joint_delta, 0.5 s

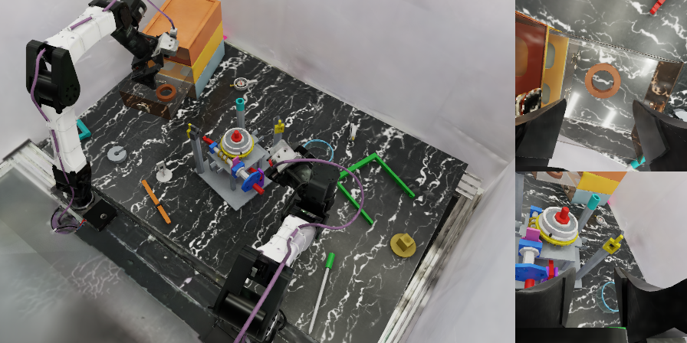R joints 9 79 41 29 -59 -38, 350 -119 230, 39 92 -9, 81 -29 50, 50. L joints 17 108 98 -69 32 73, 393 356 165, 31 -46 -83, -86 -51 -4, 85. Camera -167 -423 1105, 42 31 -85, 60 -80 1

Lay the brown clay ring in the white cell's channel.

R500500500500500500499 L502505500492512503501
